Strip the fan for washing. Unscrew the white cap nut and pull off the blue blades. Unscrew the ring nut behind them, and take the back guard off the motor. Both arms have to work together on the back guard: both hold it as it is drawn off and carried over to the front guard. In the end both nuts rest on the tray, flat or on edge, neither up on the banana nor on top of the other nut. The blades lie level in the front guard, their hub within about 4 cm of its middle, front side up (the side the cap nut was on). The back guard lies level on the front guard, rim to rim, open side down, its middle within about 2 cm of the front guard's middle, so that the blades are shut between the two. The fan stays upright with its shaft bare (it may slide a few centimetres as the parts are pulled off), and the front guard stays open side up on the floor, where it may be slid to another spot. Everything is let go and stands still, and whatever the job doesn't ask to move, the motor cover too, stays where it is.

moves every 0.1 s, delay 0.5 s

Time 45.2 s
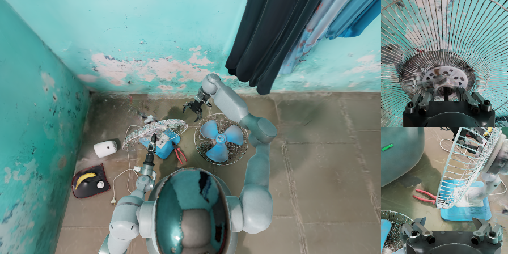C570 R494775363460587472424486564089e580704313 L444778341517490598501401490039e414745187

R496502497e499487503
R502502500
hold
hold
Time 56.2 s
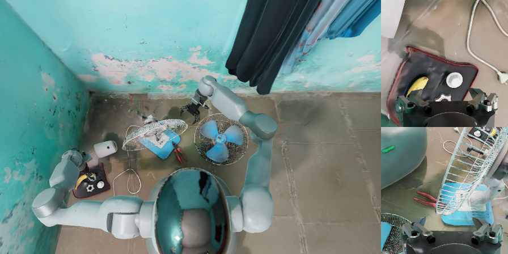C570 R491777360462587470422487561089e579697315 L336834283499598480567485427090e361699235

L540461526508515490500
L540461524508515490500
L540461523507515490500
L540460522507515490500
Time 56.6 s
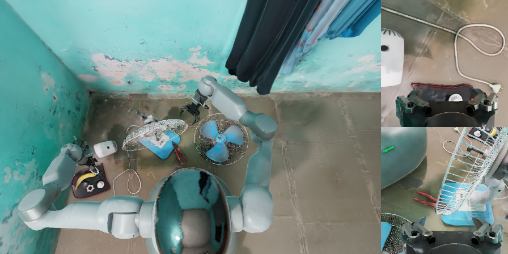C570 R491777360462587470422487561089e579697315 L349821294508599488549486414090e359689234

L540460523508515490500
L540460522509515491500
L541462520509515490500
L541463518508515490500
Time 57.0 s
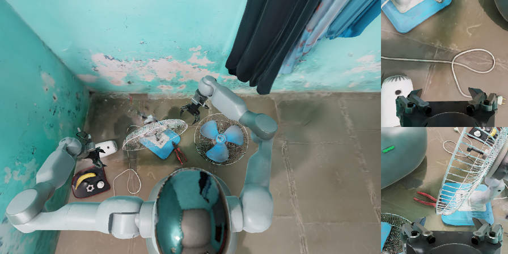C570 R491777360462587470422487561089e579697315 L367803306522597497525491404090e358679233

L529476512506511493500
L520488508504507495500
L513495503502505496500
L510495503502504497500
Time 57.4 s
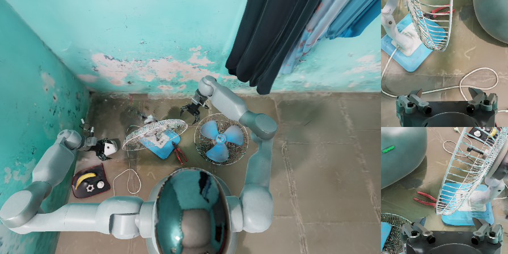C570 R491777360462587470422487561089e579697315 L381788315534594503506501400090e358675233

L507496502502502498500
L508496502502502498500
L507497501501503498500
L507497501501503498500
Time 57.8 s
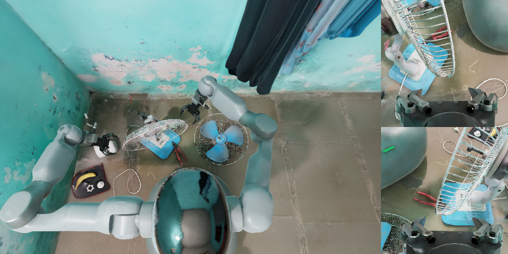C570 R491777360462587470422487561089e579697315 L392780319543590504492509401090e358676233

L506497502501503499500
L504498502
L503499501
hold
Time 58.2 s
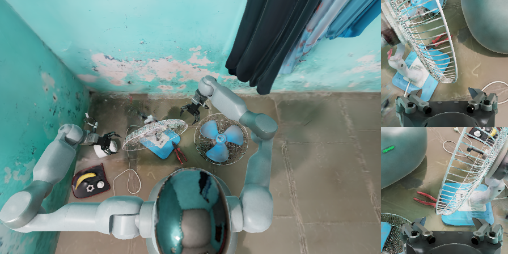C570 R491777360462587470422487561089e579697315 L395778320546589505488512401090e358677233

hold
hold
R496504496 L505504499
R492507492 L510507499
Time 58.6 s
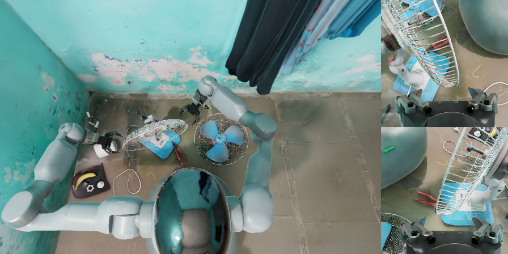C570 R491777360462587470422487561089e579697315 L397777321547588505485513402090e358679233

R492509489501500500500 L512508498
R493507491e503490501 L510507497
R496506493e501486502 L508506498
R502505497 L505504498
R500505495 L505504498
R497503495 L505504498
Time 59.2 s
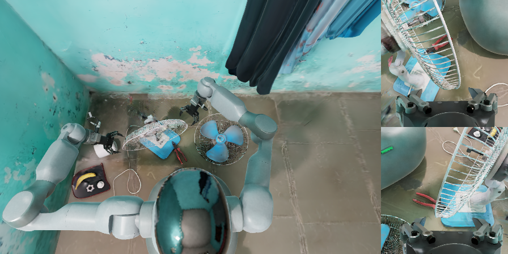C570 R489778358461587470422486561089e579697315 L399779321547588505485513402090e358679234

R496504495e500492501 L506505498
R497506495e500491502 L506505498
R499504496 L505504498
R499502496 L503503499
